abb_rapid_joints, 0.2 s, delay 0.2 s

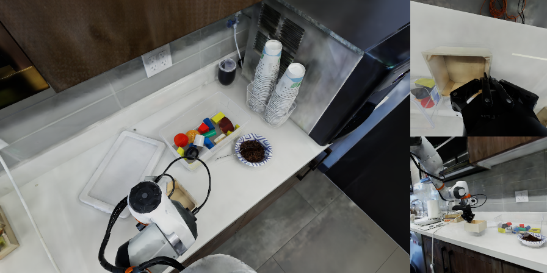R joints 12 16 -7 -122 2 147 -2, 606 59 81, 14 2 -99, -10 99 0, 5. Camera 360 50 911, 41 -32 -85, -60 -80 0
MoveAbsJ [12.4,16.2,-7.1,-122.4,2.4,147.4,-2.4], vmax, fine, tool0;
g_MoveTo 4.9;

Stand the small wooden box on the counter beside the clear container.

MoveAbsJ [12.3,18.1,-6.2,-125.3,3.2,154.0,-3.4], vmax, fine, tool0;
g_MoveTo 0.0;
